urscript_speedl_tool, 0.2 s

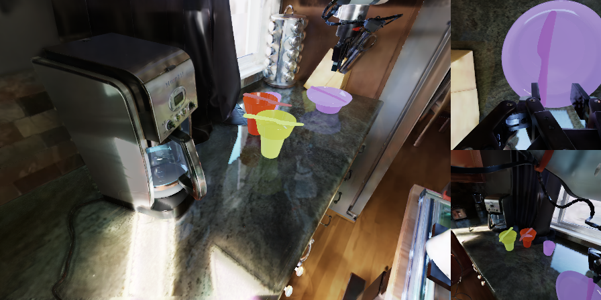R 458 269 919, 0 100 1, -65 0 -76, 40. Camera 450, 0 61 80, 100 -1 0

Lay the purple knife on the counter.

speedl(in_tool([-0.018, -0.004, 0.131, -0.02, -0.13, 0.03]), a=5)
rq_move(138)
